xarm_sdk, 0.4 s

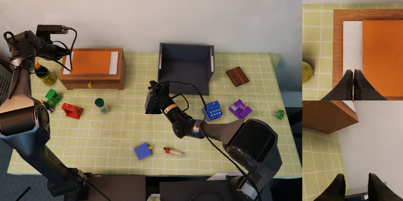R 367 29 147, 84 48 -24, 39 -24 89, 22. L 473 402 202, 45 2 -89, 1 -100 -2, 0. Camera -13 19 861, 40 2 -91, 2 -100 -1
right.set_servo_cartesian([366.5, 28.6, 147.0, 105.4, -23.0, 113.8])
right.set_gripper_position(187)
left.set_servo_cartesian([472.8, 401.6, 201.8, -179.0, -26.8, -0.1])
left.set_gripper_position(0)

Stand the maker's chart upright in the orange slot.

right.set_servo_cartesian([402.0, 83.7, 129.8, 95.3, -9.5, 119.3])
right.set_gripper_position(181)
left.set_servo_cartesian([473.2, 400.7, 200.7, -179.5, -26.6, 0.3])
